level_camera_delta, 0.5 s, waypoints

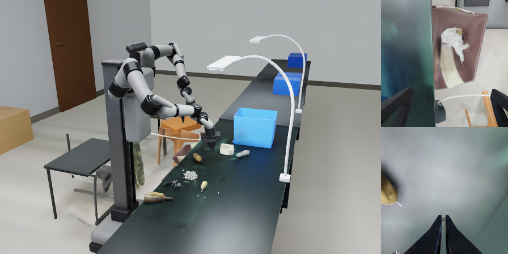R 122 753 1702, 15 99 1, 99 -14 -7, 4. L 0 687 1976, -1 100 0, -94 -1 34, 89. Camera 833, 0 34 94, 100 0 0

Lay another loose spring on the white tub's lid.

R573498604498476493496 L500500500
